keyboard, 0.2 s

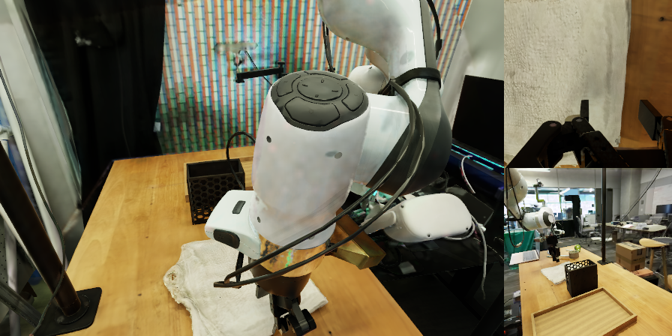R 29 379 244, -5 99 16, 42 17 -89, 50. Camera 434, 0 48 88, 100 0 0

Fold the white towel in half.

> f14 x1
